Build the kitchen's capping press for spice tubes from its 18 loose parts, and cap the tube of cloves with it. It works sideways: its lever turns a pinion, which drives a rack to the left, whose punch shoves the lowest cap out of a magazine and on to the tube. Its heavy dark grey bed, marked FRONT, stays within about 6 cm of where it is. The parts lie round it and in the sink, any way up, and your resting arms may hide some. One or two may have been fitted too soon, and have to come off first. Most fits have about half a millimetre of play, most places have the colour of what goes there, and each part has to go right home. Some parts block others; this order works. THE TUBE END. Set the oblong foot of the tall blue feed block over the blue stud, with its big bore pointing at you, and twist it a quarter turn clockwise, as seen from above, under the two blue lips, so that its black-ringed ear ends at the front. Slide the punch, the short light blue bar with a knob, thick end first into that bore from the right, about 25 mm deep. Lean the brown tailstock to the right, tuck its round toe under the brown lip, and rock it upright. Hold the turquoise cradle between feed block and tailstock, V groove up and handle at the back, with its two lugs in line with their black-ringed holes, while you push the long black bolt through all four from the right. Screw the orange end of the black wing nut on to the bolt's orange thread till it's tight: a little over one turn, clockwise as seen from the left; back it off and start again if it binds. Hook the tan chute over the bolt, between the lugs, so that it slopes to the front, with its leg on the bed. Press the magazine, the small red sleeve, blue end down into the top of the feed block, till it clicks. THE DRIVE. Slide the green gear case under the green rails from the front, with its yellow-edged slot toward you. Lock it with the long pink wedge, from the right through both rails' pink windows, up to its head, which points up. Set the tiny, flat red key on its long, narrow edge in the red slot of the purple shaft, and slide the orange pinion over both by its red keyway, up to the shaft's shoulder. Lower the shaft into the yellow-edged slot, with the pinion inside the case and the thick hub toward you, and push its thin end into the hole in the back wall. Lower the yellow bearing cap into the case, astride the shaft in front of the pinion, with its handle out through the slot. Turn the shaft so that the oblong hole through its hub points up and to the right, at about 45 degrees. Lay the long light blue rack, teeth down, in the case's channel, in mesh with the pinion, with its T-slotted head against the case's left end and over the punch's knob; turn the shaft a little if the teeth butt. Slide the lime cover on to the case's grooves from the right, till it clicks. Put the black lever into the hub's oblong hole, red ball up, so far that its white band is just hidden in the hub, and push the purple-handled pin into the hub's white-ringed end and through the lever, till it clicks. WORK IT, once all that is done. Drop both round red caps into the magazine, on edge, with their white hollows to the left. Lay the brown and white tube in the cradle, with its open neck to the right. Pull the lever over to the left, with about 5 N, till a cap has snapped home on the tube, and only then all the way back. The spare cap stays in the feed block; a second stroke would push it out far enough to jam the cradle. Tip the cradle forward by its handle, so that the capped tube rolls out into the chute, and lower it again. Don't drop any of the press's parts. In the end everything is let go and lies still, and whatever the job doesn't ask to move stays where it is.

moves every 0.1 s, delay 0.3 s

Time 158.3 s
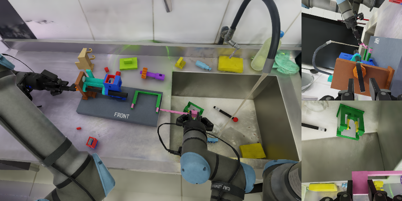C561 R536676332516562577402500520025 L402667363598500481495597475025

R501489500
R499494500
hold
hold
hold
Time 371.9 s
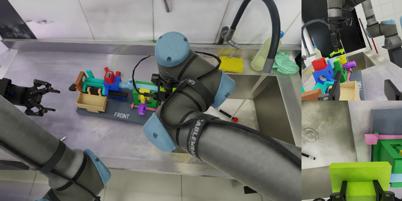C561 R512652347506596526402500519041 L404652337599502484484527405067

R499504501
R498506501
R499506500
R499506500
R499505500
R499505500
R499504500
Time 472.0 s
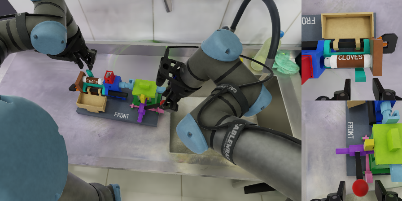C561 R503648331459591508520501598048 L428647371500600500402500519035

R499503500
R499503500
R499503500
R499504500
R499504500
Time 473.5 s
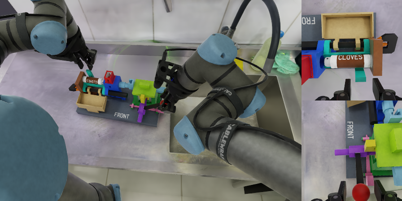C561 R501651331459591508520501598037 L428647371500600500402500519035

R500500500500500500473
R500500500500500500473
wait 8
R496496501
R491492502
R491491502
R489492502
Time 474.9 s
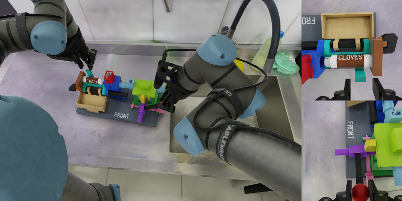C561 R501651331459591508520501598027 L428647371500600500402500519035

R488493502
R485491503
R485492503
R485492503
R490495502
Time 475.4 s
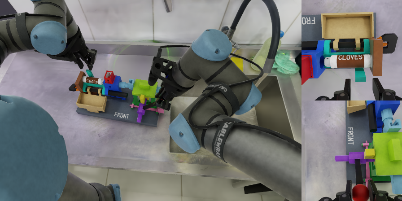C561 R497647332459591508520500598027 L428647371500600500402500519035

R489497502
R488498502
R483498503
R484499502
R484500503
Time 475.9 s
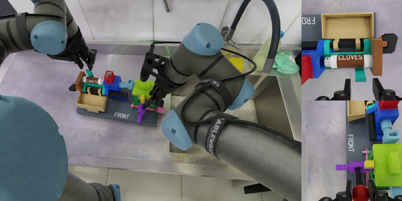C561 R490644334458590508520500598027 L428647371500600500402500519035

R485500502
R485500503
R488500502
R487502502
R486504502
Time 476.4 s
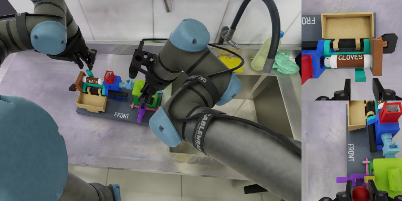C561 R483643335458590508520500598027 L428647371500600500402500519035

R483505503
R484506503
R485507503
R486507503
R486507503
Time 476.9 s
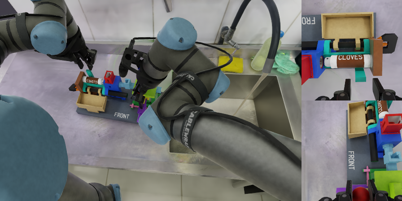C561 R476643336458590508519500598027 L428647371500600500402500519035

R491506501
R491507501
R490509502
R486511503
R487511503
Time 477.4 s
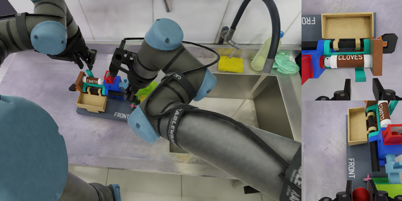C561 R471644337458590508520500598027 L428647371500600500402500519035

R490510502
R492510501
R493510501
R494509501
R495509501
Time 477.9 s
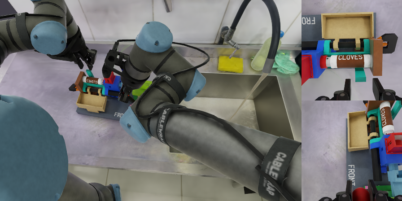C561 R465647339458590508519500598027 L428647371500600500402500519035

R496508501
R496509501
R496509501
R498507501
R499507501
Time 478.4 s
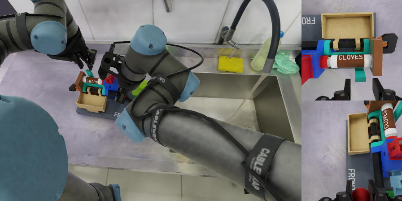C561 R462649339458590508519500598027 L428647371500600500402500519035

R499507501
R498508501
R499508500
R499507500
R499507500
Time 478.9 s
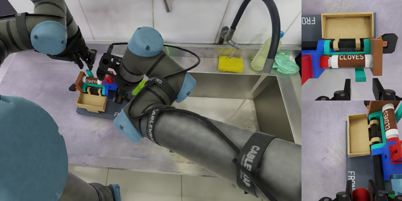C561 R460651340458590508519500598027 L428647371500600500402500519035

R499507500
R500507500
R500507500
R500507500
R500507500
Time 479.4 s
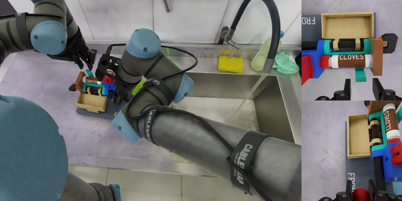C561 R459652340458590508519500598027 L428647371500600500402500519035

R501507500
R501506500
R501506500
R501507500
R501507500
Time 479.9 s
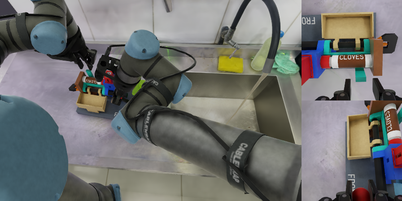C561 R458653340458590508519500598027 L428647371500600500402500519035

R501507500
R501506500
R501507500
R501506500
R502505500
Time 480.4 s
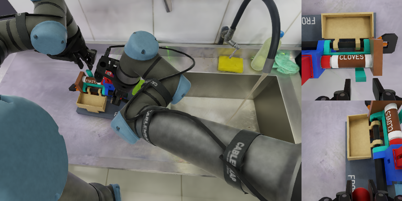C561 R457654340458590508519500598027 L428647371500600500402500519035

R502504500
R502504500
R502504500
R502504500
R502504500
R502503500
R502503500
R502503500
R502504500
R502503500
R502503500
R506499499
R509494498
R510492498
R512492499
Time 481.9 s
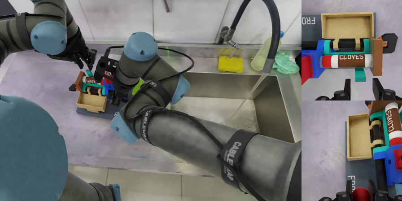C561 R457655340458590508519500598027 L428647371500600500402500519035

R513492499
R515490498
R515491498
R515490498
R512493498
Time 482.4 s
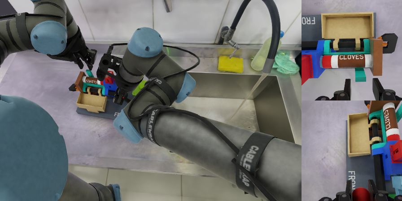C561 R461650339458590508519500598027 L428647371500600500402500519035

R512494498
R513495498
R517494497
R518495497
R518495497
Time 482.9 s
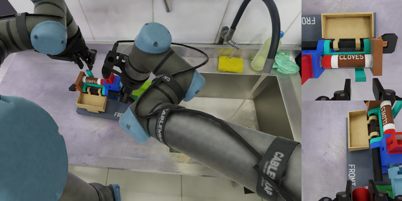C561 R466647338458591508519500598027 L428647371500600500402500519035

R517495497
R517495497
R515495497
R515497498
R516499497
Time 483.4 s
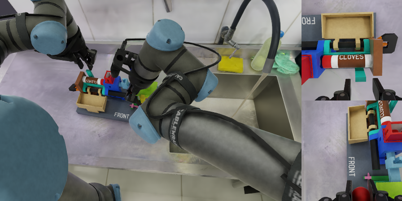C561 R473644337458591508519500598028 L428647371500600500402500519035

R518500497
R518500497
R517501497
R517501497
R518501497
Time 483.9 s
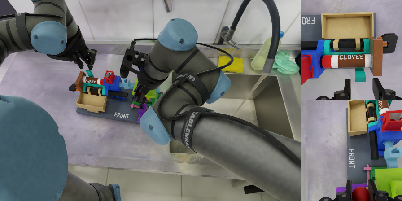C561 R480643335458591508519501598028 L428647371500600500402500519035

R518500497
R512500498
R511502498
R512504498
R516506497
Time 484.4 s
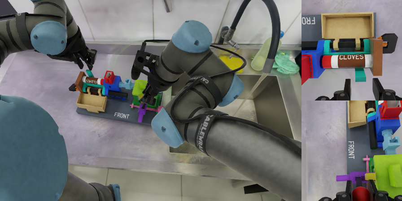C561 R487644334459591508520501598028 L428647371500600500402500519035

R516506497
R515506497
R514506498
R512505498
R509503499
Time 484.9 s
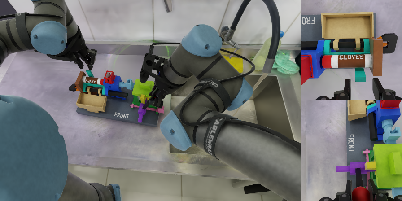C561 R493646333459591508520501598028 L428647371500600500402500519035

R508503499
R508504499
R508505498
R508504499
R507504499
